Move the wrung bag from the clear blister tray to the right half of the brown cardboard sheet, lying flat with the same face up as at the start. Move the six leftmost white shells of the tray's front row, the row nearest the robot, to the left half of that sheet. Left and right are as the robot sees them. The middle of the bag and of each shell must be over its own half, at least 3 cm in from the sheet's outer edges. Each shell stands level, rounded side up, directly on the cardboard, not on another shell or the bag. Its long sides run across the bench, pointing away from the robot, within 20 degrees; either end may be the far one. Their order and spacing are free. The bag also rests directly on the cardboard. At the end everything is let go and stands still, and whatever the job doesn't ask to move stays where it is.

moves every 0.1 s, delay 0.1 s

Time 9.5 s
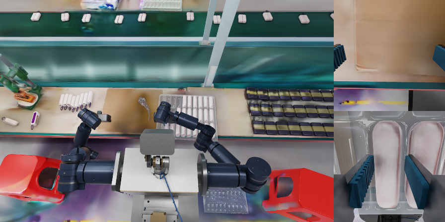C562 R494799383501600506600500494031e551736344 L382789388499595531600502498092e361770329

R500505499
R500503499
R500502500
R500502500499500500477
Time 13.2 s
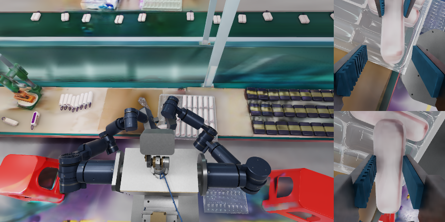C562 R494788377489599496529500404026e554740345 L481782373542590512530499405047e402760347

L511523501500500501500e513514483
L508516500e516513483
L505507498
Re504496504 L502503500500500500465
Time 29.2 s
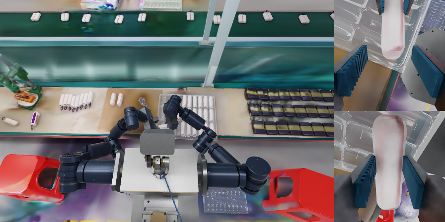C562 R494787377484599495529500404026e554742343 L480780373542590512530499404046e411763342

hold
hold
L504506500
L507512501
L511518501
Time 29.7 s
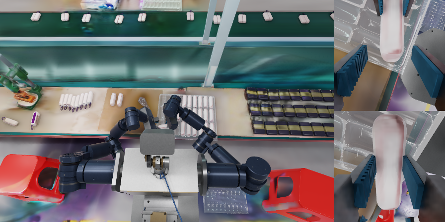C562 R494787377484599495529500404026e554742343 L481782373542590512529499404046e411764341

L513522501501499499500
Re507497505 L508515501
Re509497506 L504508500
L502503500500500500466
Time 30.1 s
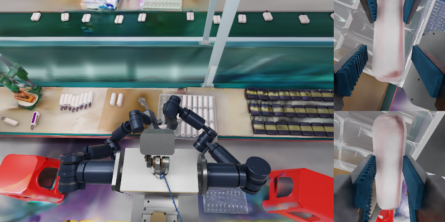C562 R494788377484599495529500404026e555742344 L486789373543590513530499405046e410767338

L500501500500500500466
L500500500500500500485e506501496
L500500501500500500485e506501496
R500500500500500501514 L500501500500500500485
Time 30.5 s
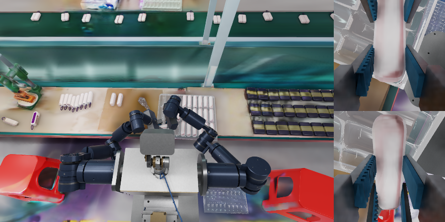C562 R494788377485599495529500404026e556741345 L486789374543589513530500405027e411767338

R500499500500500501506e507497505
R503492500e506493507
R506484501 L499500501
R507488501500497500500 L488501510500494500490
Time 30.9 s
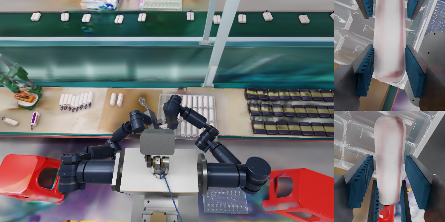C562 R495784377484599495529500404032e558740346 L486789374543590513530500405027e410768337

R508493501501494499500 L477501519501489499490
R516500502502483498500 L463503530502482499490
R523505503503472498500 L452504539503477498490
R528507504504468497500 L448504541503476498490
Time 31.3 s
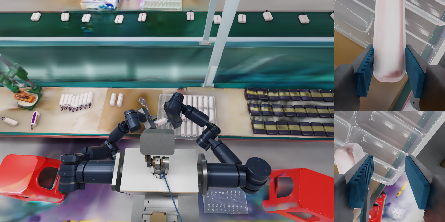C562 R500783377486599494548502412032e560739348 L474790384540589523549501413027e405770336

R531508504505465496500 L447505542503475498490e483508492
R532509504504464496500 L448504542503475498490
R531509504504464496500 L448504541503476498490
R529509504504466497500 L447504542503476498490
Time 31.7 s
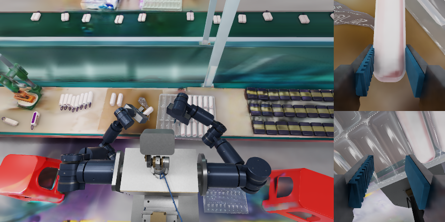C562 R513786380495600497588503452032e568740351 L451791403531586541578502438027e397773333

R528510504504468497500e519512499 L447504541503475498490
R520512502502479498500e511515495 L447504541503475499490
R511515499501489499500 L447505541503476499490
R505516499500495499500 L453513537503478498490
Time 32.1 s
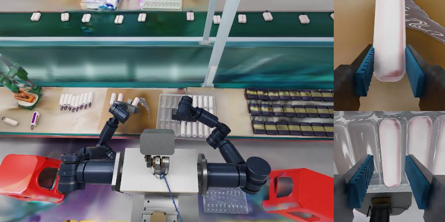C562 R523790381500600500600500490032e575744350 L429794422515583553596501472027e393773333

R502516499 L458520533502481498490
R501511499 L474522520501489499490
R500507499e498509494 L488522509501495500490
R500503499e496508494 L495516503
